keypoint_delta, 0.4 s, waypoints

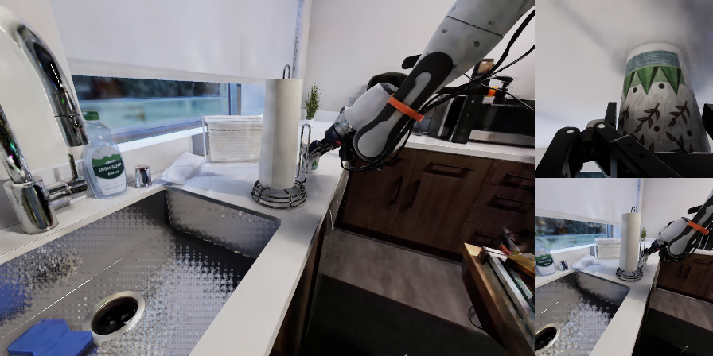R 186 235 798, -41 71 57, -81 0 -58, 79. Camera 299, 2 39 92, 100 -4 0

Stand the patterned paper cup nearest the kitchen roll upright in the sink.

R499485501503499503496500498
